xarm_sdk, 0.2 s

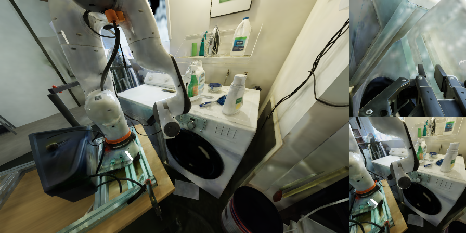R 311 77 13, 29 83 -47, 84 1 54, 22. Camera 78 -484 446, 39 73 -56, 86 -51 -6
arm.set_servo_cartesian([311.3, 76.9, 13.0, 131.1, -44.4, 129.0])
arm.set_gripper_position(215)

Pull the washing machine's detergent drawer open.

arm.set_servo_cartesian([321.0, 78.1, 10.6, 129.3, -45.5, 129.3])
arm.set_gripper_position(210)
